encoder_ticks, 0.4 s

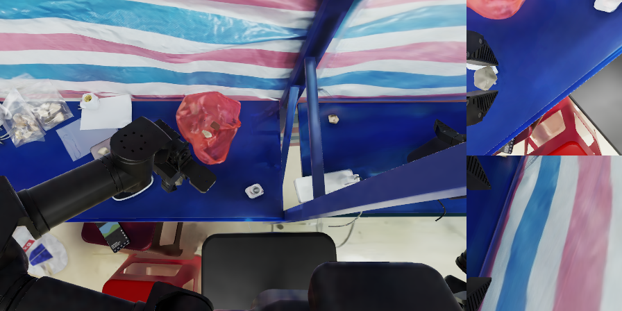R joints 2 -22 -34 -119 10 56 68, 484 -440 158, 75 32 -58, 38 -92 -2, 108. L joints 54 109 34 -126 -1 12 -73, 303 313 92, -11 9 -99, -76 64 14, 33. Camera 172 155 951, 23 0 -97, 0 -100 0
2075,1794,1656,690,2156,2686,2821,108,2665,3289,2435,615,2036,2182,1220,33

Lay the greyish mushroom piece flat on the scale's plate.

2075,1794,1656,690,2156,2686,2821,108,2599,3172,2418,776,1995,1989,1150,30
